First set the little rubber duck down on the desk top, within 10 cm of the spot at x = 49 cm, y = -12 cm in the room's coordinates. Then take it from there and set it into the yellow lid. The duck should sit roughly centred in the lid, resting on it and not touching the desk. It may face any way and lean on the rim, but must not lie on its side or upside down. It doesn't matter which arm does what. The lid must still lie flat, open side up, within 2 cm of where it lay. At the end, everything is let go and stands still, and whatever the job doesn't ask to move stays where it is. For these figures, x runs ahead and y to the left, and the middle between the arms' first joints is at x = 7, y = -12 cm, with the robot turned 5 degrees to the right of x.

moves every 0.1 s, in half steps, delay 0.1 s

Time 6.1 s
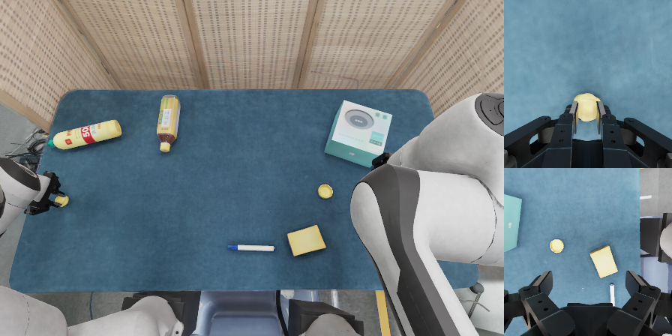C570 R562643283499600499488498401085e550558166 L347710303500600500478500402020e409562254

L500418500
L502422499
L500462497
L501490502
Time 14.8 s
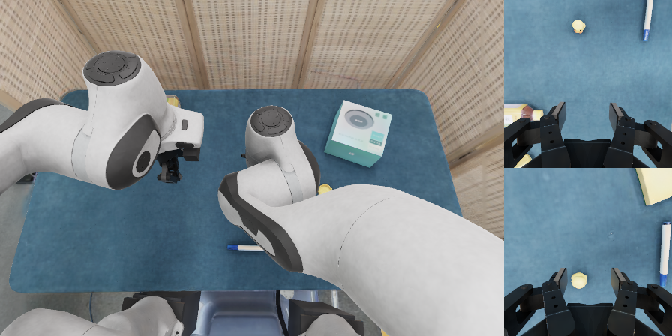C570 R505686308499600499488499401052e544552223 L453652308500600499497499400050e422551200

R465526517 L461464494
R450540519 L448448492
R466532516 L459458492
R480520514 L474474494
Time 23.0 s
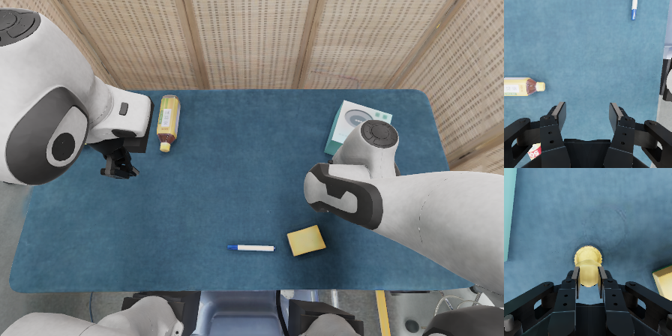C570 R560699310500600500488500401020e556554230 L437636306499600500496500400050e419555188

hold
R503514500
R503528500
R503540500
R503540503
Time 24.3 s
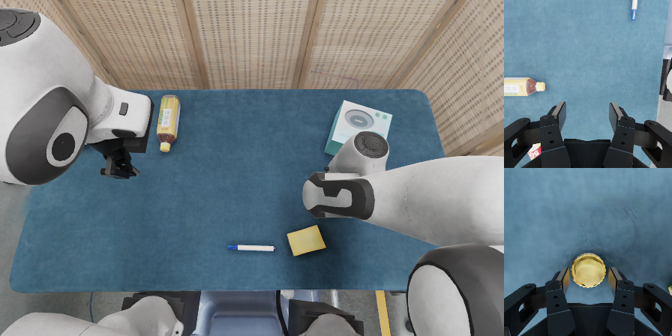C570 R560710310500600500488500401048e558558240 L437636306499600500496500400050e419555188

hold
hold
hold
hold
hold
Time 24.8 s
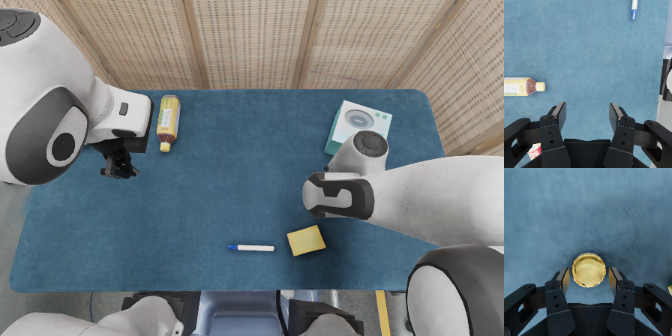C570 R560710310500600500488500401048e557557238 L437636306499600500496500400050e419555188

hold
R500460500
R500420500
R499392498
R498400494
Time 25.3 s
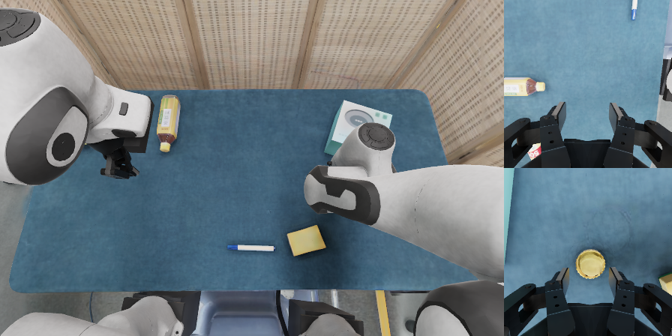C570 R560696310501600500488500401048e556554230 L437636306499600500496500400050e419555188

R499454496
R499492498
R500512500
R500506503
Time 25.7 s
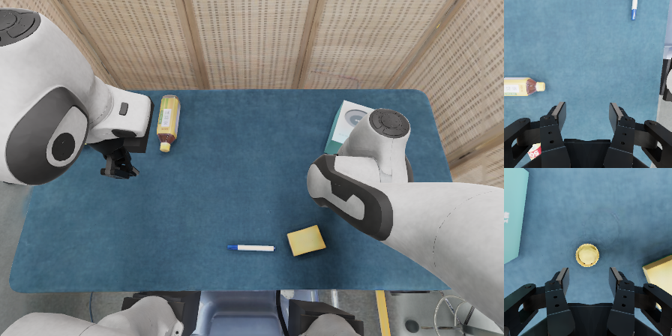C570 R560691310501600500488500401048e554551221 L437636306499600500496500400050e419555188

hold
hold
hold
hold
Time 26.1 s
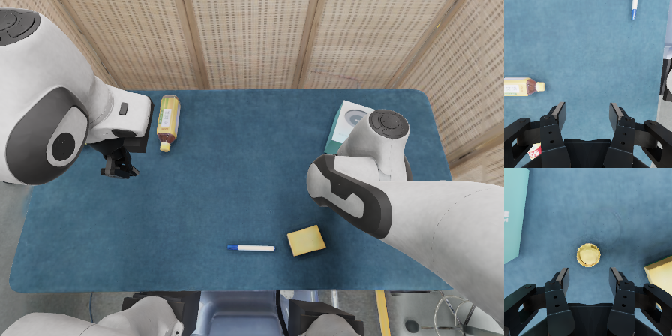C570 R560690310500600500488500401048e554551222 L437636306499600500496500400050e419555188

hold
hold
hold
hold
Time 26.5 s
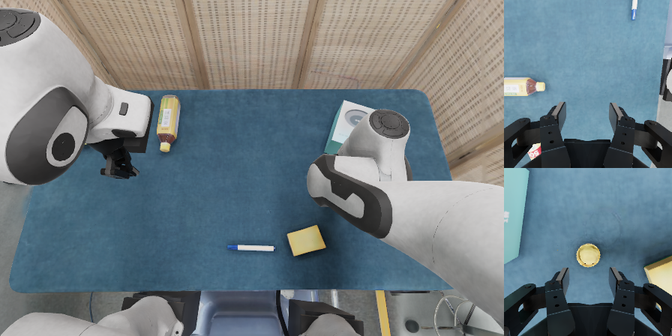C570 R560690310500600500488500401048e554551221 L437636306499600500496500400050e419555188

hold
hold
hold
hold
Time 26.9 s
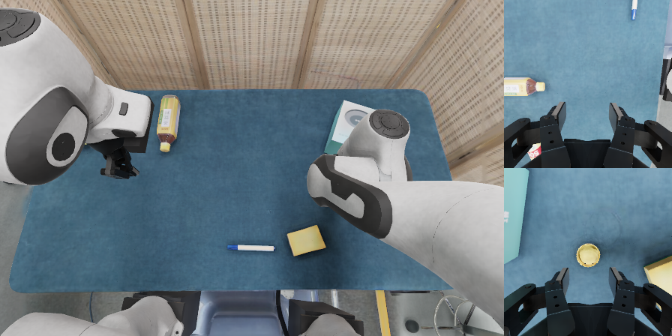C570 R560690310500600500488500401048e554551221 L437636306499600500496500400050e419555188

hold
hold
hold
hold
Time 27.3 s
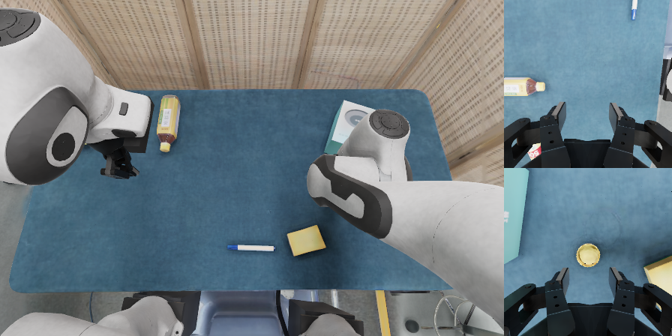C570 R560690310500600500488500401048e554551221 L437636306499600500496500400050e419555188

done
